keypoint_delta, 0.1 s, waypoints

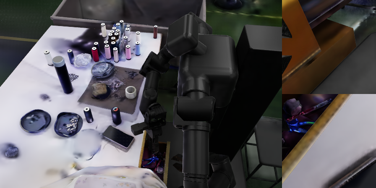R 63 1156 590, 0 96 -29, -45 26 86, 28. L 185 1208 547, -55 67 50, 26 71 -66, 30. Camera 1325, 0 76 65, 100 0 0

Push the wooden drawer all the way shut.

R504458511501499496497501504 L499499500504505497502499503
